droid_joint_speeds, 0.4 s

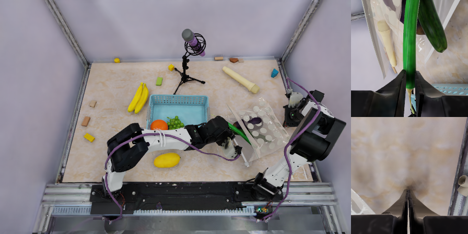R joints -35 104 63 -29 -14 -33, 317 -494 18, 41 2 -91, 1 -100 -1, 0. L joints -67 113 77 1 -6 82, 266 -180 121, 41 -70 -58, -36 46 -81, 13. Camera -159 13 964, 48 3 -87, 0 -100 -3

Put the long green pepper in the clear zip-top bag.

[0.00, 0.00, 0.00, 0.00, 0.00, 0.00, 1.00, 0.01, 0.15, 0.06, 0.16, 0.09, 0.05, 1.00]
